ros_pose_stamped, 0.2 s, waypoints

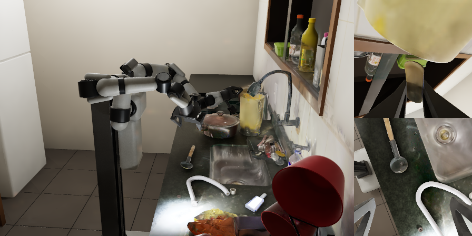R 355 -274 245, 15 40 -90, 94 -35 -1, 90. L 603 266 261, 82 55 15, -44 78 -46, 18. Base. Camera 428 -1650 785, -9 94 -34, 100 9 0
right_pose: {position: {x: 0.3548, y: -0.2737, z: 0.2454}, orientation: {x: -0.803, y: -0.554, z: -0.180, w: 0.128}}
right_gripper: {position: 0.0896}
left_pose: {position: {x: 0.6025, y: 0.2661, z: 0.2615}, orientation: {x: -0.332, y: 0.562, z: 0.041, w: 0.756}}
left_gripper: {position: 0.0178}
base: {forward: 0.0000, left: 0.0000, turn_left: 0.000}

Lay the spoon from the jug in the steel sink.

right_pose: {position: {x: 0.3547, y: -0.2735, z: 0.2453}, orientation: {x: -0.803, y: -0.554, z: -0.180, w: 0.128}}
right_gripper: {position: 0.0894}
left_pose: {position: {x: 0.6025, y: 0.2645, z: 0.2621}, orientation: {x: -0.328, y: 0.566, z: 0.040, w: 0.755}}
left_gripper: {position: 0.0000}
